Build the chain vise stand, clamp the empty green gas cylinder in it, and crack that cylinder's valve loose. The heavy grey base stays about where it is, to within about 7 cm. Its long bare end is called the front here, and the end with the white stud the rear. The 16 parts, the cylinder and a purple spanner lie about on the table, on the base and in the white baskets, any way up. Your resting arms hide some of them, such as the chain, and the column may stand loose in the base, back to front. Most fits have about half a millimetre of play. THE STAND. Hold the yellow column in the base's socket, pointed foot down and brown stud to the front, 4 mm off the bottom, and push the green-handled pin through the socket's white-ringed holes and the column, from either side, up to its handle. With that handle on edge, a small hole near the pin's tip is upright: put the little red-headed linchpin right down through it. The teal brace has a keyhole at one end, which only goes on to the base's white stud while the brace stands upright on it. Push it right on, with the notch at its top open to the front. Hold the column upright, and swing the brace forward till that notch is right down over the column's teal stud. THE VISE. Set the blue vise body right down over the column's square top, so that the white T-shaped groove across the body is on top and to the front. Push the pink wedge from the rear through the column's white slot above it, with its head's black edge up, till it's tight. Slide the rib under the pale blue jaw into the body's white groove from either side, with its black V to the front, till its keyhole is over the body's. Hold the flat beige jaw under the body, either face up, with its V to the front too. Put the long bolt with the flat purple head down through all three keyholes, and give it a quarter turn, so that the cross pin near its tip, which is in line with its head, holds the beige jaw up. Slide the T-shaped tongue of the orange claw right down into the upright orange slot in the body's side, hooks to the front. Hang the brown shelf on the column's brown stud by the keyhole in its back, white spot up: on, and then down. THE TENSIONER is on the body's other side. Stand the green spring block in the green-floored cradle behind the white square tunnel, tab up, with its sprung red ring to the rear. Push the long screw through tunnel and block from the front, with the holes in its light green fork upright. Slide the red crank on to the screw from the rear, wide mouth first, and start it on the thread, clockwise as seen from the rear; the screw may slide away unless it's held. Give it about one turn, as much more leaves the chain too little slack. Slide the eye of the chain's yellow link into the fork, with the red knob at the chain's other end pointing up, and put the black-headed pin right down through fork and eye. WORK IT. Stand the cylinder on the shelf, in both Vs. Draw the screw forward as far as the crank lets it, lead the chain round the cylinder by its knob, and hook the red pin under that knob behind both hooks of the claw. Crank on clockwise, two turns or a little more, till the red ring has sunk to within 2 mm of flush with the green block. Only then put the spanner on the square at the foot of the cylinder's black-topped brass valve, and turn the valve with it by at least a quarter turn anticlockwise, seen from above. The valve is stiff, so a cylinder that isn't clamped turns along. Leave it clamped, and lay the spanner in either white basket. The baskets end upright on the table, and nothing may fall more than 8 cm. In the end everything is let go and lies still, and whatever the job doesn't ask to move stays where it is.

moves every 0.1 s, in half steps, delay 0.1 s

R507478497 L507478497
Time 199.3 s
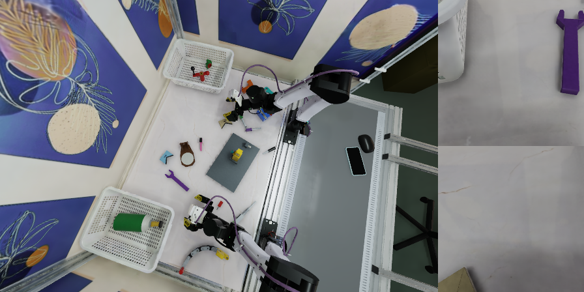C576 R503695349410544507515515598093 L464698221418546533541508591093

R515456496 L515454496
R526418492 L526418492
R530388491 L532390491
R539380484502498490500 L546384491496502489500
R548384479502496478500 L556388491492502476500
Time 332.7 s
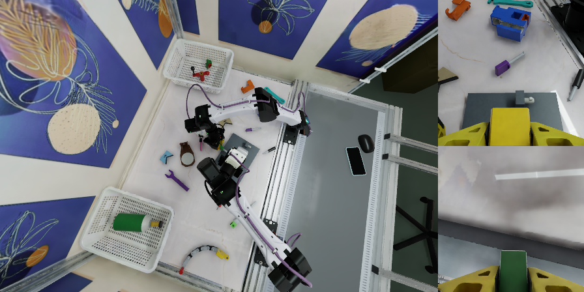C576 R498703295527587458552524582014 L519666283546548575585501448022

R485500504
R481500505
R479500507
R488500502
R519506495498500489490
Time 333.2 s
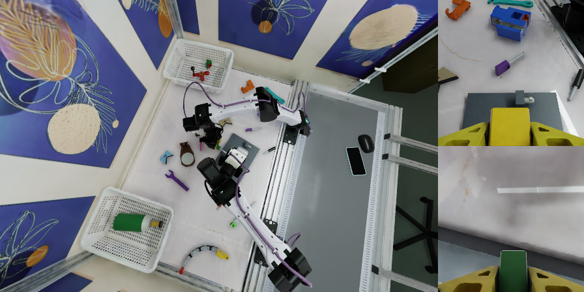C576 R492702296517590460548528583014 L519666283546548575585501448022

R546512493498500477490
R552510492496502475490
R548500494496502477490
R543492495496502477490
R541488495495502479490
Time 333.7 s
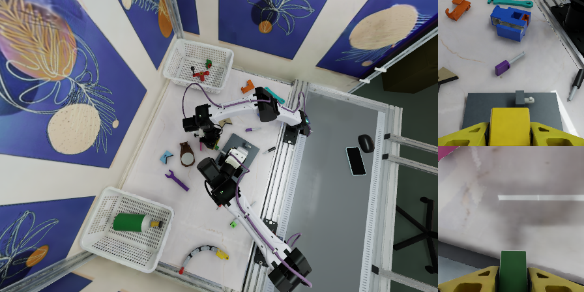C576 R491705297515591461548528583014 L519666283546548575585501448022

R541488495495502479490
R541488495495502479490
R541488495495502479490
R541488495495502479490
R539488496495502479490
R535490498497500481490
R529492499498500486490
R518494499499500492490
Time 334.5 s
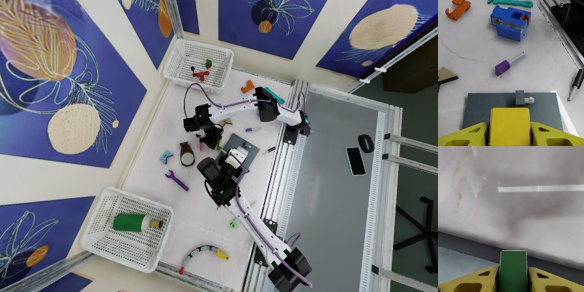C576 R495704296521589459550526583014 L519666283546548575585501448022

R508496499
hold
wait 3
R495500505
R490502509
R486502510
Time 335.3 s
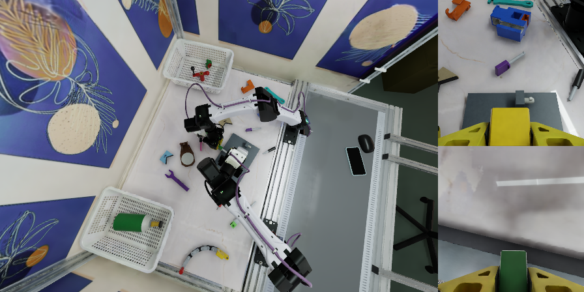C576 R496703296523588459551525582014 L519666283546548575585501448022

R493504503
R500512500
R508518499
R506518499
R498510500
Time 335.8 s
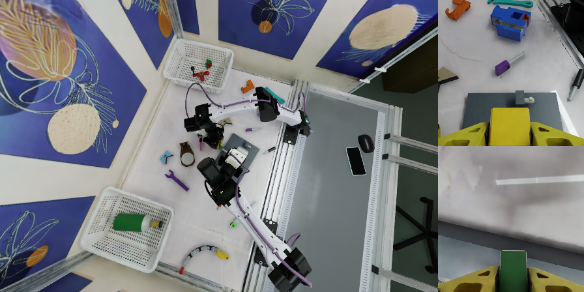C576 R497703296524588459551525582014 L519666283546548575585501448022

R492506501
R490506500
R492506501
R491506503
R489506502
R490506500
R492506501
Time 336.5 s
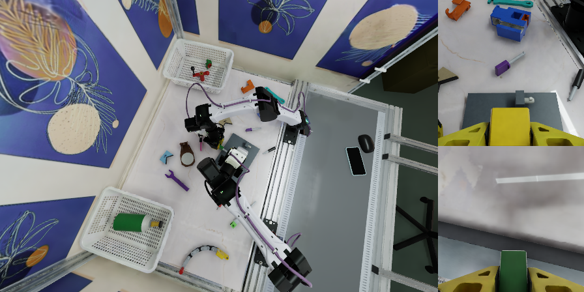C576 R497703296525587458552525582014 L519666283546548575585501448022

R492506501
R491506503
R491506503
R492506501
R492506501
R492506501
R493504503
R494504501
R494504501
R494504501
R496504501
R496504501
R498504500
R500502498
R503502496
R507502497
R509502495502498498490
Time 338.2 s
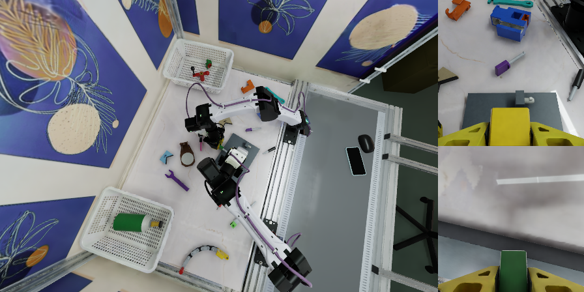C576 R497703296524588458551525582014 L519666283546548575585501448022

R513502492
R518502491
R520502489
R524504488503498494490
R527504484503498492490
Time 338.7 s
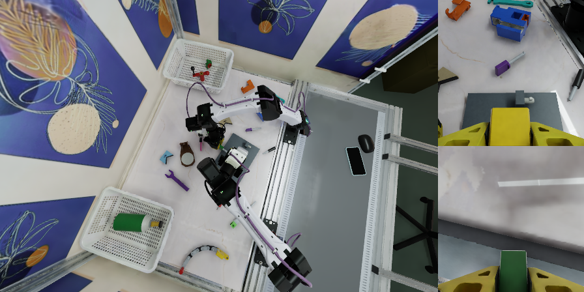C576 R497702296522588458551527582014 L519666283546548575585501448022

R527506486503498492490
R525506486504498490490
R525506484504498490490
R525506484504498490490
R525506486504498490490
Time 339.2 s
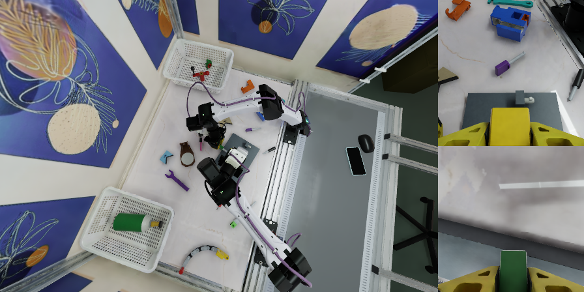C576 R497702296520588458551527582014 L519666283546548575585501448022

R525506486504496490490
R525506484504496490490
R525506484504496490490
R520504487504496490490
R516502490502496490490
R514500490501496492490
R514500490501496492490
R518500489502498490490
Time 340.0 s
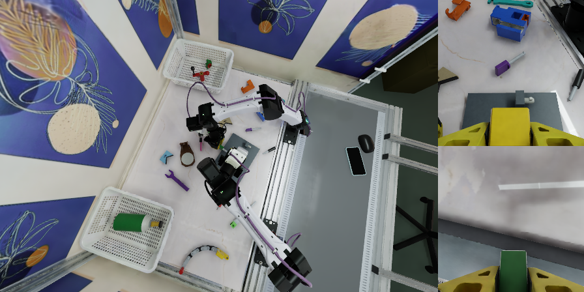C576 R497702296520589458551527582014 L519666283546548575585501448022

R520500487502498490490
R525500486502498488490
R527500484504498488490
R527500484504498488490
R527500484502498488490
R527500484502498488490
R527500484502496488490
R527500484502496488490
R527500484502496488490
R527500484502496488490
R527500484502496488490
R527500486502496486490
R525498486500496486490
R524498488501496484490
R524498490497498481490
R526500490495500481490
R528502490493500481490
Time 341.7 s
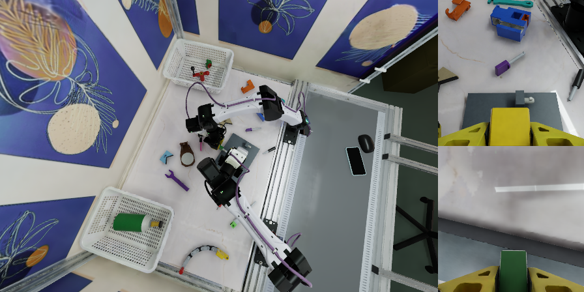C576 R497702296520590461549525583014 L519666283546548575585501448022

R526500490493500483490
R526500490493500483490
R526500492495500483490
R524500492494500485490
R519498493496502489490
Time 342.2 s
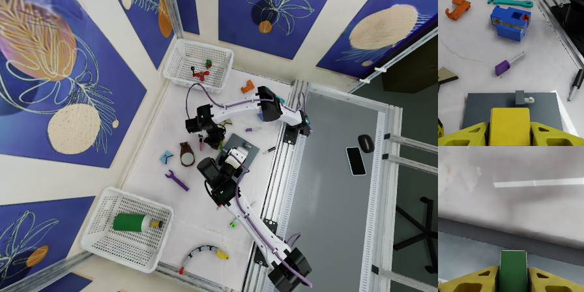C576 R498702295524589460550524583014 L519666283546548575585501448022

R512494498497500493490
R508492499
R508492499
R508492499
R508492499
R508492499
R508492499
R508492499
R513494496501500496490
R517494493503500494490
R517494495503500494490
R524494492505500493490
R528496488507500493490
R528496488507500493490
R531496487510500491490
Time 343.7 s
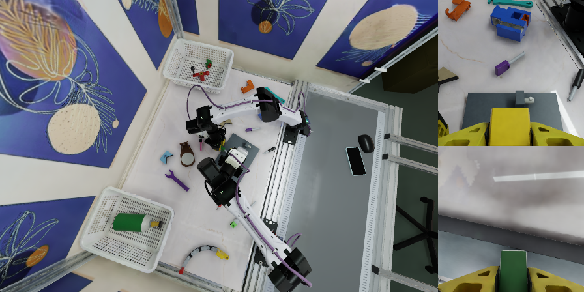C576 R500703294527587460551523583014 L519666283546548575585501448022

R521492493511502496490
R516492499511504498490
R518492499511504498490
R518490499511504496490
R516490499512504498490
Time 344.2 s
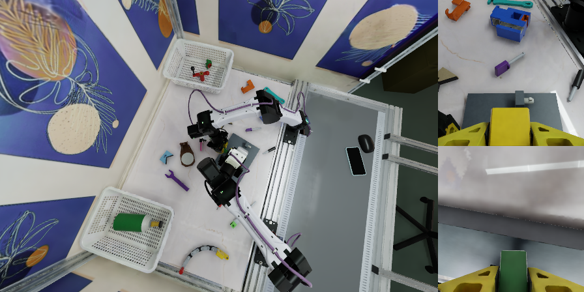C576 R504704292532587462550518584014 L519666283546548575585500448022

R514488500512504500490
R514488498512504498490
R516488499512504498490
R519486497512502498490
R521486495513502496490
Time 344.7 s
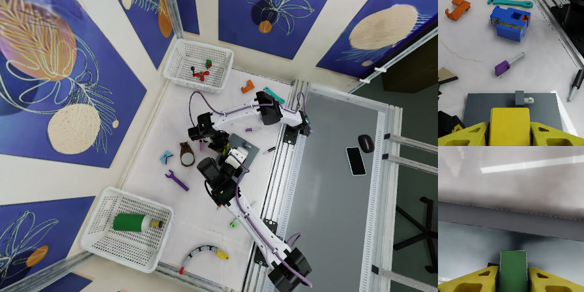C576 R506704291534587465551514585014 L519666283546548575585500448022

R523486496513502496490
R523484496513502494490
R525484494511502494490
R525482494511502494490
R528482492511500494490
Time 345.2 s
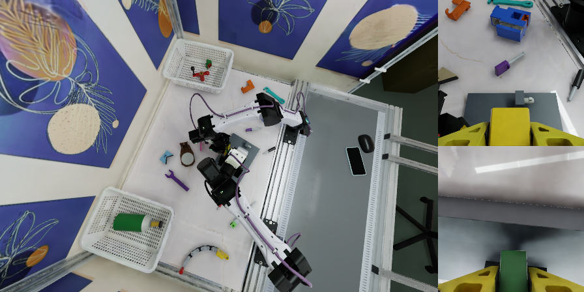C576 R507704290536588468552510585014 L519666283546548575585500448022

R528482492511500492490
R530482493511500492490
R530482493513500492490
R532482491513500492490
R532482489514500490490
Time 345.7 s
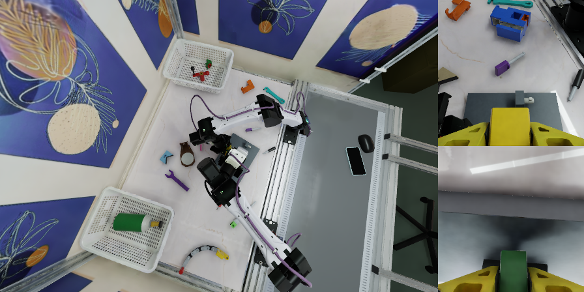C576 R509704289538588471552506585014 L519666283546548575585500448022

R532482489511500492490
R534482487511500492490
R539482484510500491490
R539482486510500491490
R539484486508500491490
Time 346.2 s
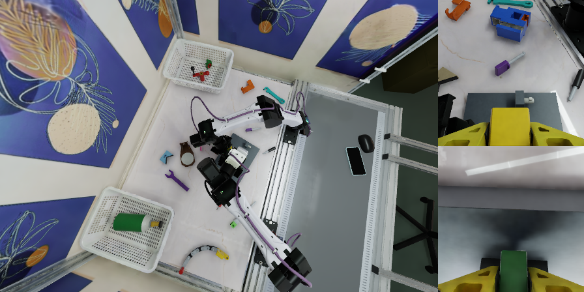C576 R510704288538589474552503585014 L519666283546548575585500448022

R539482486508500491490
R539484486508500491490
R537484486507500493490
R537482486507500493490
R537484486507500493490
R537484486508498491490
R537484486508498491490
R519492493503500496490
R502498498500500500490
R500500500
R500500498500500500522 L500500500500500502522
R500500498500500500522 L500500500500500502522
R500500498502500500518 L500500500500500500519
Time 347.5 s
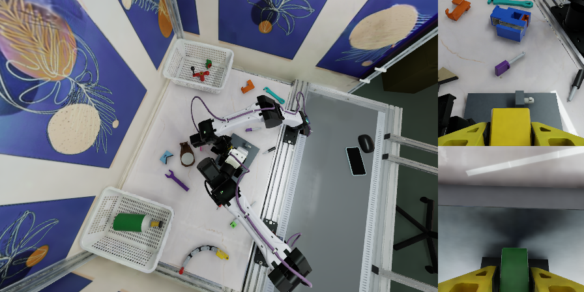C576 R510703288538588472553504585025 L519666283546548575585501448033

R501506506506498501500
R500508512508498501500
R500508514508498501500
R495500517508498501500 L493494491
R491492519508498501500 L489490482
R489486518506498501500 L488486476
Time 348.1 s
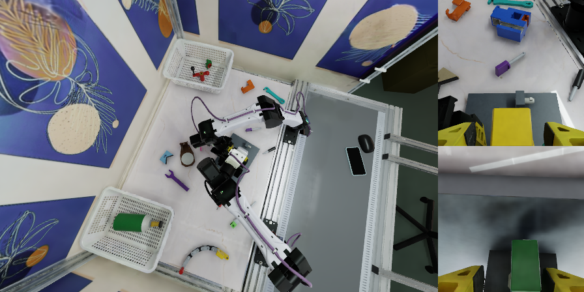C576 R509702287538588471553505585034 L519666283546548575585501447043

R497490520507498497500 L490486476
R507500517507500493500 L496484477
R514506516506500491500 L500484478
R514508516506500489500 L500482476499502494500
R514508516506500491500 L498480475499502494500
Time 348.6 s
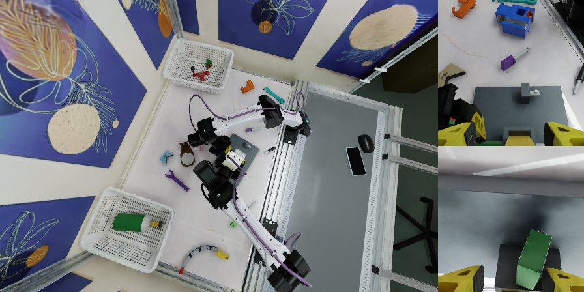C576 R507700287534590472552507585034 L516665281544549575585503448043

R514508514506500491500 L500478476499502494500
R514506512506500491500 L502478478499502494500
R514504512506500491500 L505484481499502494500
R514502512504500490500 L509488485499502492500
R515496510503500492500 L510488487499502492500
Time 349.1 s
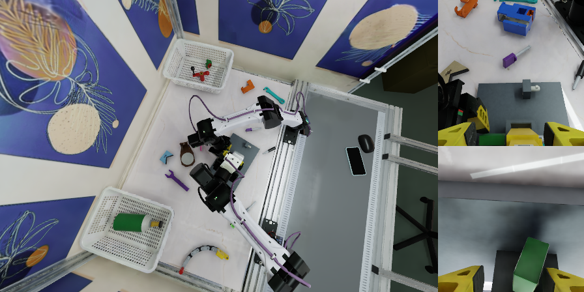C576 R507701287535590473552505585034 L514664279544549575585504448043

R515492509503500492500 L510488489499502492500
R515492505501500492500 L508488489499502494500
R516490503501500492500 L506488491
R516490503501500492500 L505492495
R516490503501500492500 L505494497
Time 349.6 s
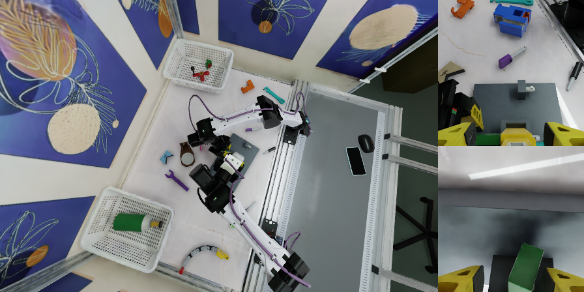C576 R507702288535590474552505585034 L515663278545548575585502447043

R518492503501500492500 L502496498
R520494503502500490500
R520494503502500490500
R520494503502500490500
R520494503502500490500
R520494503502500490500
R520494503502500490500
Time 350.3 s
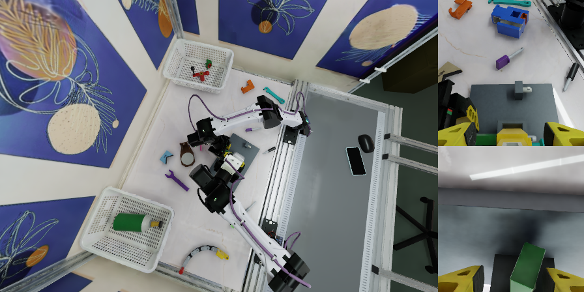C576 R506701288535590474552505585034 L515663277546548575585501447043

R520494503502500490500
R520494503502500490500
R520494503502500490500
R520494503502500490500
R520494503502500490500
R520494503502500490500
R520494503502500490500
R520494503502500490500
R520494503502500490500
R520494503502500490500
R520494503502500490500 L494488489491498505500
R520494503502500490500 L490474476484498510500
R520494503502500490500 L486466459473498516500
R520494503502502490500 L487476441463498518500
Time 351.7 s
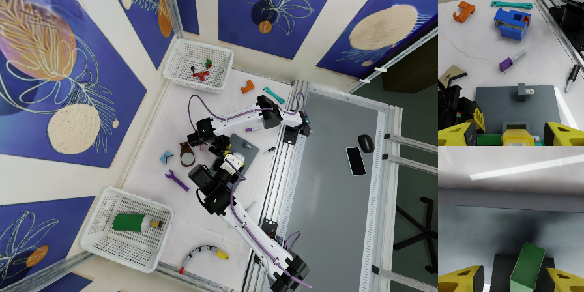C576 R506701288535590474551505586034 L514657277544550575585504447043

R520494503502500490500 L492494424452498521500
R519494505504500490500 L494510412444498519500
R519494505504500490500 L491528405438498520500
R519494505504500490500 L489538403436498522500
R519494505504500490500 L486554402435498524500
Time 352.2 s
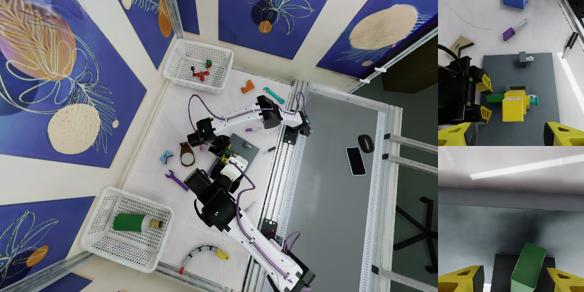C576 R506701288535590473552506586034 L510649267533569564585508447043

R519494507504500490500 L482564402433498524500
R519494507504502490500 L478570401435496526500
R519494507504502490500 L476570401437496528500
R519494505504500490500 L476574401438498530500
R519494505504500490500 L480584397439498528500
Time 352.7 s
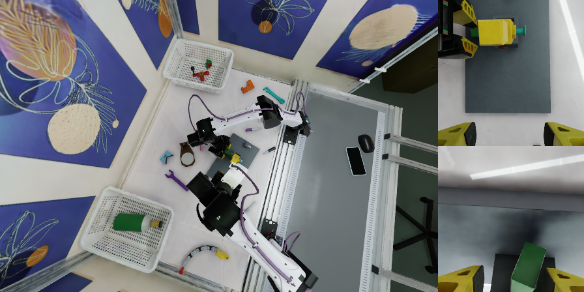C576 R506701288535590473552506586034 L507657253519590540585506447043

R519494505503500492500 L487568419450500520500
R519494507503500492500 L481572428454500521500
R517494507504500490500 L476576433455502525500
R517494505503500492500 L478578436458502523500
R517492505503500492500 L475580441459502526500
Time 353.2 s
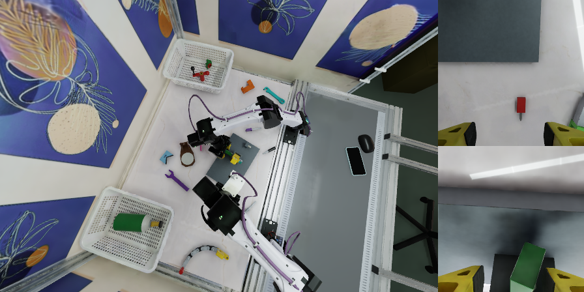C576 R506701288535590473552505586034 L505669240509598516585501448043

R517492505503500492500 L470582447461502528500
R517492507503500492500 L468590446461502528500
R517492507503500492500 L468588450463502526500
R517492507503500492500 L469580456467500527500
R517494505503500492500 L472568463471500526500
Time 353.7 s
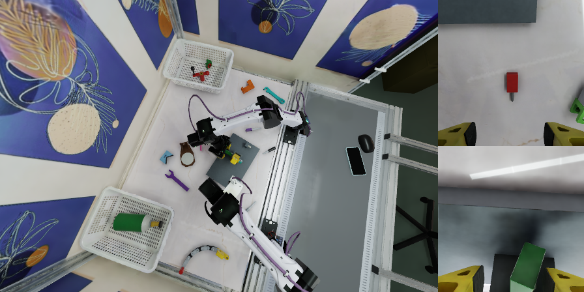C576 R506701288535590473552505586034 L503683231500600498584499446043

R517494505503500492500 L475560468474500522500
R517494507501500492500 L478544472479500519500
R515492507501502492500 L482540475481498515500
R515492505501500492500 L488538474482498513500
R514490502501500494500 L492538472480498511500
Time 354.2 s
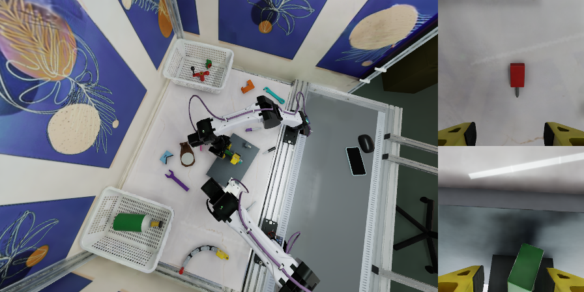C576 R507702288536590474552505586034 L500691228492599491584502445043

R514490502501500494500 L494536473480498511500
R513490504501500492500 L494534475480498511500
R513490504501500492500 L494536473480498511500
R514490502501500492500 L495536471480498509500
R516490503501500494500 L496532473483498507500
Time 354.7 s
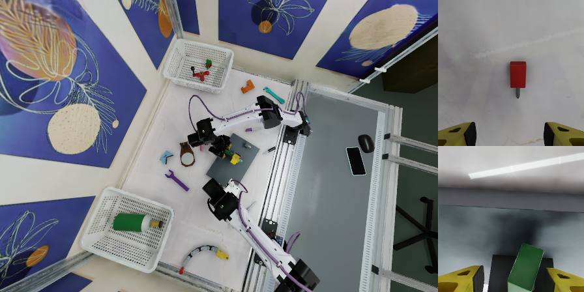C576 R507702288536590474552505586034 L500694227489599488583503445043

R516490503501500492500 L498526477483498507500
R516492503501500492500 L497522479485498506500
R516492503501500492500 L500520478483498505500
R516492503501500492500 L500520478483498505500
R515492505501500492500 L502520478483498503500
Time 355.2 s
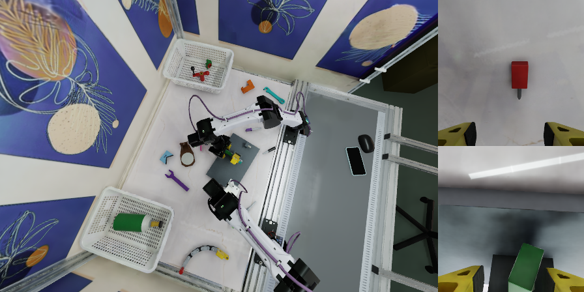C576 R507702288536590473552505586034 L499695226487598487583504445043

R515492505501500492500 L501518480485498504500
R518492503501500492500 L498514486489498502500
R518494503501500492500 L497510491492498501500
R517494505501500492500 L499506496
R517494505501500492500
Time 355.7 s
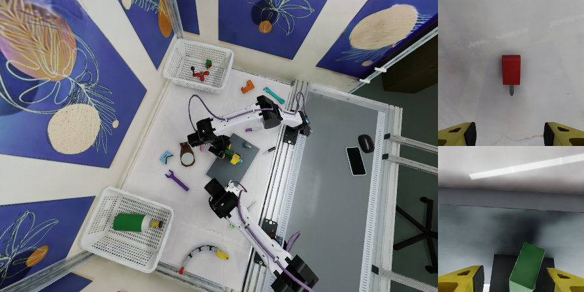C576 R507702288535590473552505586034 L499698223486597481584502446043

R518494503503500492500
R517494505503500492500
R517494505501500492500
R517494505501500492500
R517494505503500492500
R517494505503500492500
R517494505501500492500
R517494505501500492500
R515494505501500492500
R514492502501500492500
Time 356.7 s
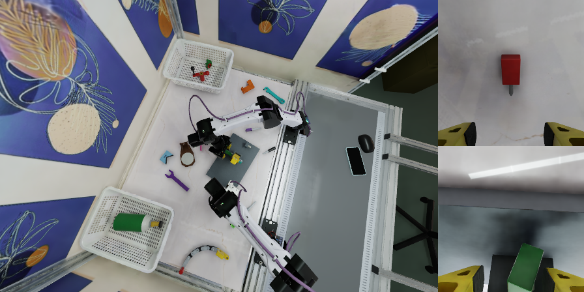C576 R507702288536590474552505586034 L499698223485597480584501446043

R514492502501500492500
R514492502501500494500
R514492502501500494500
R514492502501500492500
R514492502501500492500 L498514500
R514492502501500492500 L497530495
R514492502501500492500 L497546493
R515492505501500492500 L495552491
R517494505503500492500 L493548495
R517494505503500492500 L490536498
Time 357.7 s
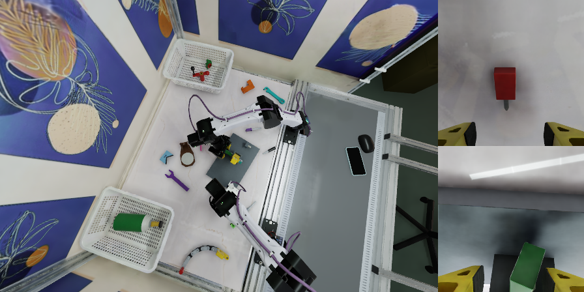C576 R506701288535590473552505586034 L500703223486597479584501446043

R517494505503500492500 L488530496
R517494505503500492500 L489528492
R517494505503500492500 L491528490
R517494505503500492500 L494528489
R517494505503500492500 L493526491
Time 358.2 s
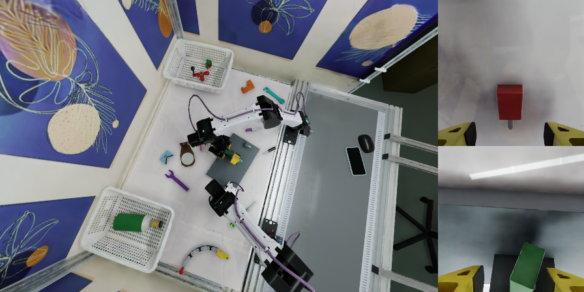C576 R506701288535590473552505586034 L499708223485597480584502446043

R517494505503500492500 L493524491
R517494507501500492500 L495518491
R517494507501500492500 L497514491
R517494505501500492500 L497510491
R517494505503500492500 L497510491
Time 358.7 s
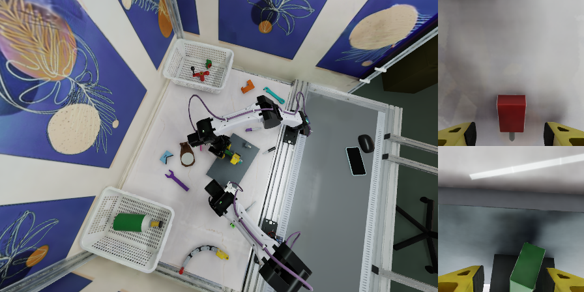C576 R506701288535590473552505586034 L498710222485597481584503446043

R517494505501500492500 L497510491
R515494505501500492500 L499508492
R515494505501500492500 L501504496
R516494503501500492500
R516494503501500492500
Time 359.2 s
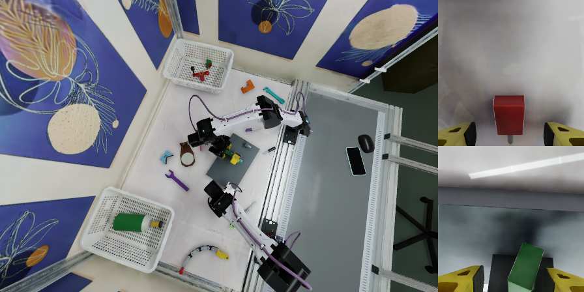C576 R507702288536590473552505586034 L498711221485597480584502446043

R516494503501500492500
R516494503501500492500
R516494503501500492500
R516494503501500492500
R516494503501500492500
R516494503501500492500
R513494504501500492500
R515494505501500492500
R516494503501500492500
R515494505501500492500
R516494503503500492500
R516494503503500492500
R515494505501500492500
R515494505501500492500
R515494505503500492500
R515494505503500492500
R515494505501500492500 L500500500502498500460
R515494505501500492500 L500500500502498500460
R515494505501500492500 L500500500500498500480
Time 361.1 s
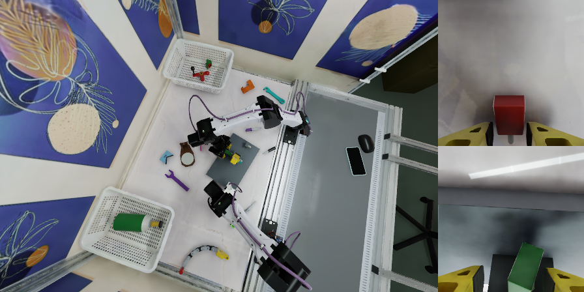C576 R507702288536590473552505586034 L498711221485597480584502445018

R516494503503500492500 L500500500500500500486
R516494503501500492500 L500500500500500500486
R515494505501500492500 L500500500500500500486
R513494504501500492500
R516494503503500492500
R515494505503500492500
R515494505503500492500
R515494505503500492500
R515494505503500492500
R515494505503500492500
R517494505501500492500
R517496505503500492500
R517496505504500490500
R517496505502500490500
R517496507501500492500
R517496507504500490500
R517496505502500490500
R517496505502500490500
R517496505502500490500
R519496505504500490500
R519496505504500490500
R517496505502500490500
R517496505502500490500
R518496503504500490500
R519496505504500490500
R519496505502500490500
